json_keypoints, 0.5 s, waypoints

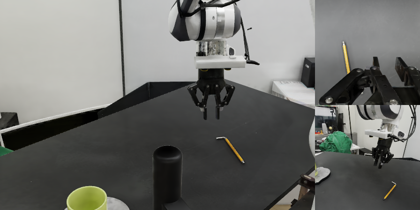R 461 -224 147, -24 17 -96, 64 77 -2, 32. Camera -108 513 625, 66 -61 -43, -68 -74 0
{"arm": {"points": [489.7, -245.1, 262.0, 444.7, -244.3, 147.8, 478.1, -204.3, 146.8]}}

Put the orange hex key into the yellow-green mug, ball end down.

{"arm": {"points": [509.5, -329.7, 237.1, 459.2, -330.2, 125.1, 488.3, -286.9, 124.1]}}
